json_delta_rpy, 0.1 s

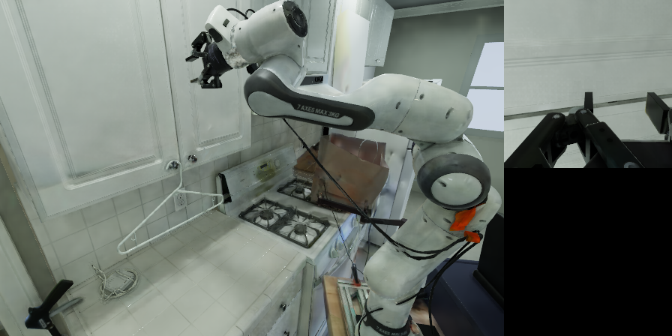R 613 -119 781, 84 -49 -26, -22 14 -97, 55. Camera 329 567 777, 15 -91 -38, -99 -16 0

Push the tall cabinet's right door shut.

{"arm": {"position": {"x": -4.2, "y": 2.4, "z": -0.4}, "rotation": {"roll": -0.1, "pitch": -0.1, "yaw": 0.1}, "grip": 1.00}}
